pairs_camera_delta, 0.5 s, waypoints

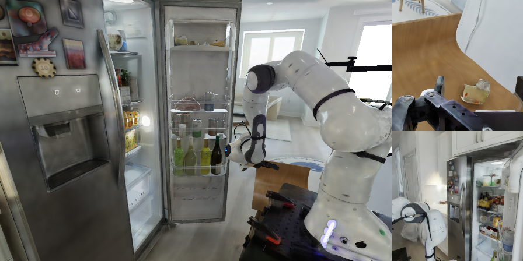R 458 221 1145, 85 33 40, 43 0 -90, 88. Camera 1342, 2 -95 -30

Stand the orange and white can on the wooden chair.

position x=-163 y=-152 z=-20 rotation rx=+4.7 ry=-35.5 rz=-0.3
